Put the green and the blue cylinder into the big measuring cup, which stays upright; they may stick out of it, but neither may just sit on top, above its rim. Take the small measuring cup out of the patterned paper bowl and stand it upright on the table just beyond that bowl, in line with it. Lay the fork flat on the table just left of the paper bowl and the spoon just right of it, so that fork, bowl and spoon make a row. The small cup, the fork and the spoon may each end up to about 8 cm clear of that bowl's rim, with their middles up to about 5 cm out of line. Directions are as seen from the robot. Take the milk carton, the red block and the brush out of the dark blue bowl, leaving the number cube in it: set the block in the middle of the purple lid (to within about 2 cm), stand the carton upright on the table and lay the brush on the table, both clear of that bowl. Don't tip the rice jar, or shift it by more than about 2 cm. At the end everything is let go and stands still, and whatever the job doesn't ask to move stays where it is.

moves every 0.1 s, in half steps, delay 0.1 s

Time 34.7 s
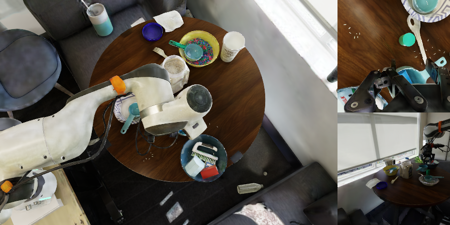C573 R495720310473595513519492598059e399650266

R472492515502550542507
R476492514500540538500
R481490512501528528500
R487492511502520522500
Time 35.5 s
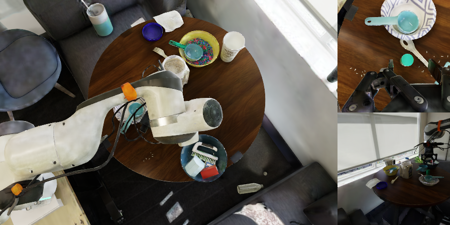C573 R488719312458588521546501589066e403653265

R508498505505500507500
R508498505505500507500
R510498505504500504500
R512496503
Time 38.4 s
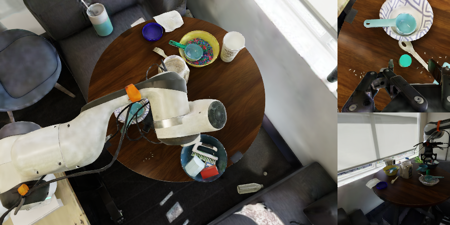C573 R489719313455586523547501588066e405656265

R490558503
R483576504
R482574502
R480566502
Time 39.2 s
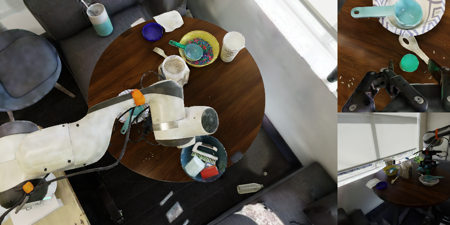C573 R486736314455586524548501588066e404655265

R494510497
R496504498
hold
hold
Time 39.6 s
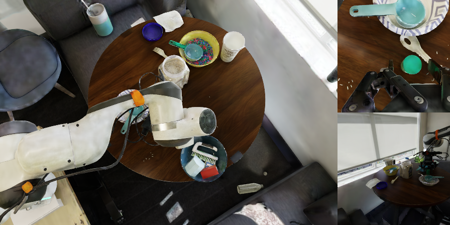C573 R485737314455586524548501588066e404654265

hold
hold
hold
R500502496
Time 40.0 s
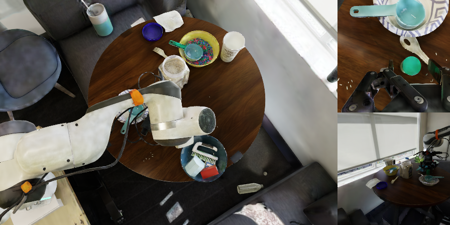C573 R485737314455586523547500588066e403654266

R501502494
R502502496
hold
hold
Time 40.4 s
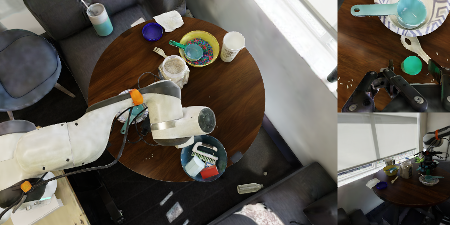C573 R485737314455586523546501589066e403654266

hold
hold
R500500500502500498460
R500500500502500498460
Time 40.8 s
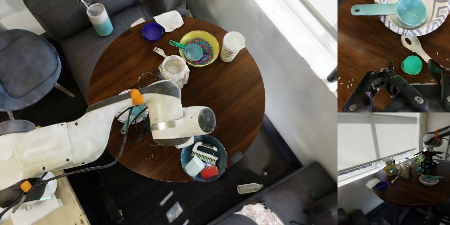C573 R485737314455587523546501589062e403654266

R500500500500500500460
R498500500500500500460
R498500500500500500460
R498500500500500500470
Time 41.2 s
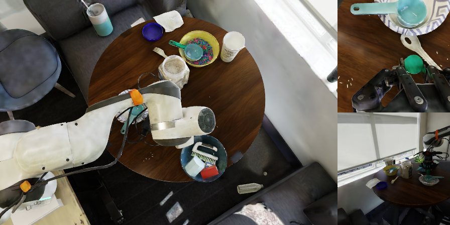C573 R485737314456587523546500589029e403653266

R498500500500500500471
R500500502500500500471
R500500502500500500471
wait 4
R498484498
R499470494
R499444490503496490490
R500422484506492483490
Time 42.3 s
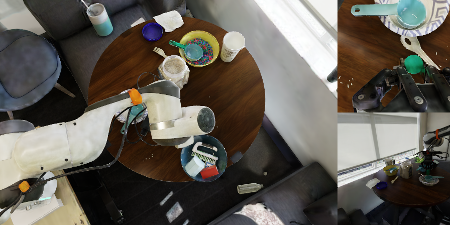C573 R486735314457587523546499589029e401652265

R508412479510482461490
R517414476514476443490
R523430474514468429490
R525444476510464421490
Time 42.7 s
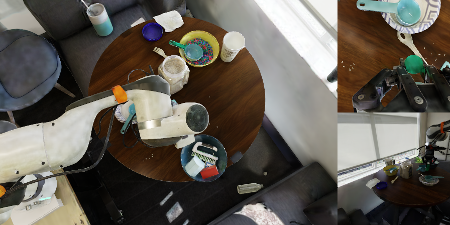C573 R491722312478594526534483592029e391644262

R526466481507462418490
R528482485502460420490
R532496487497460419490
R537504488493460419490
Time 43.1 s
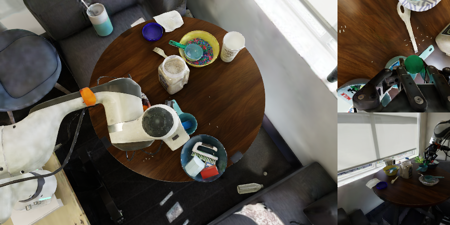C573 R500716310515595528505471595029e376636259

R543510491489462418490
R547512493485464418490
R547516493482468424490
R547520497481472430490
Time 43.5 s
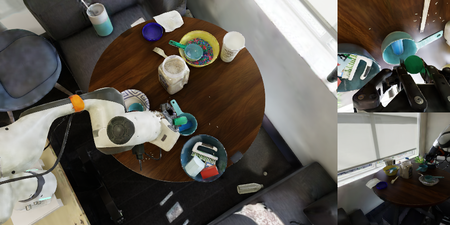C573 R508718308550582528476481595029e370634258

R540528498482478440490
R538534502485482452490
R532534501489490469490
R530536501494494481490
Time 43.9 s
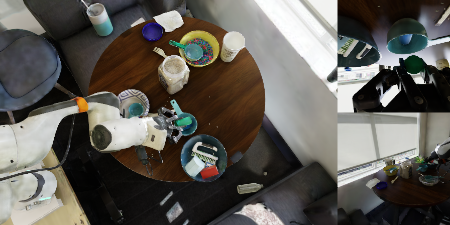C573 R511722308569567528463499593029e373635259

R528538499499498490490
R524536499
R520534500
R516528502
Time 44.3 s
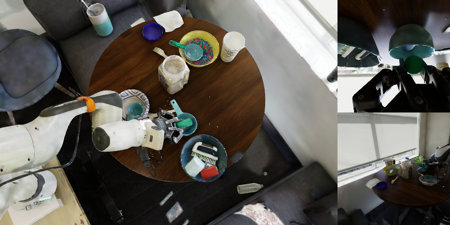C573 R512727307571565527462503592029e378636258

R513522505
R513512505
R515506506
R517500506
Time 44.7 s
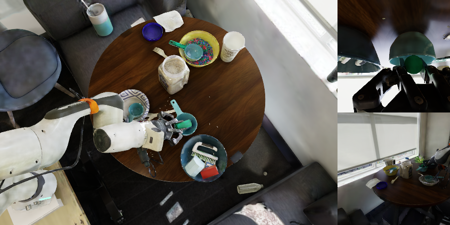C573 R512730308571565527462502593029e380637257

R518500504
R518500504
R518500504
R518500504
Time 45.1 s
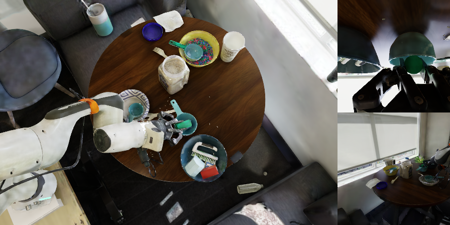C573 R512730308571565528462502593029e381638256

R516498504
R513498505
R508498505
R504498504
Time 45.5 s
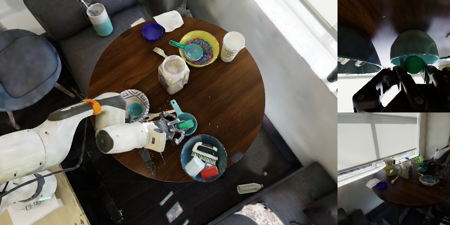C573 R514730308571564528463500593029e382638256

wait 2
R496500500
R496500500
R496500500
R496500500
R496500500
R496500500
R496500500
R496500500
R496500500
R496500500
R496500500
R496500498
R496500498
R496500498
